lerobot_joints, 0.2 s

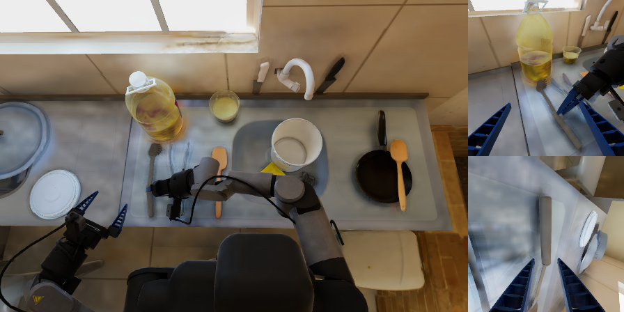R joints -86 -6 80 -68 88 -30 -30, 309 333 34, -3 78 -63, -19 61 77, 36. L joints 26 22 70 -124 -67 -80 -39, 245 412 182, 89 -36 -27, -38 -93 -1, 101. Camera 137 2 999, 30 3 -95, 1 -100 -3
{"right_j1.pos": -86.3, "right_j2.pos": -6.2, "right_j3.pos": 79.5, "right_j4.pos": -67.8, "right_j5.pos": 88.0, "right_j6.pos": -29.7, "right_j7.pos": -29.9, "right_grip.pos": 36, "left_j1.pos": 26.4, "left_j2.pos": 22.5, "left_j3.pos": 70.1, "left_j4.pos": -123.7, "left_j5.pos": -66.7, "left_j6.pos": -80.3, "left_j7.pos": -38.7, "left_grip.pos": 100}

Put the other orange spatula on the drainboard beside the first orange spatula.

{"right_j1.pos": -88.1, "right_j2.pos": -14.6, "right_j3.pos": 79.6, "right_j4.pos": -78.0, "right_j5.pos": 89.1, "right_j6.pos": -31.3, "right_j7.pos": -25.1, "right_grip.pos": 37, "left_j1.pos": 26.4, "left_j2.pos": 22.5, "left_j3.pos": 70.1, "left_j4.pos": -123.7, "left_j5.pos": -66.7, "left_j6.pos": -80.3, "left_j7.pos": -38.7, "left_grip.pos": 100}
